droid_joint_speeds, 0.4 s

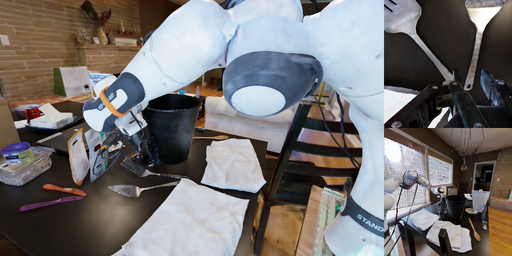R joints 47 61 -48 -81 28 103 150, 613 90 71, -32 -28 -90, 48 -87 10, 32. Camera 155 496 483, 54 -74 -39, -80 -60 3

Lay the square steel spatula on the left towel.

[-0.12, 0.13, 0.05, 0.16, 0.03, 0.01, 0.00, 0.64]
